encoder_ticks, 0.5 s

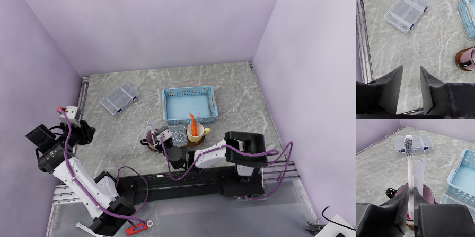R joints 80 99 38 57 48 3, 194 87 166, 84 53 -3, 53 -84 -1, 9. L joints 43 44 55 -57 47 35, 207 347 261, 85 -21 -48, -23 -97 2, 34. Camera -148 -1 940, 47 -3 -88, -10 -100 -2
2960,3172,2482,2698,2589,2083,9,2534,2545,2679,1399,2578,2448,34

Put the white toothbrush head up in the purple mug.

2960,3191,2465,2703,2595,2087,0,2534,2545,2679,1399,2578,2448,34
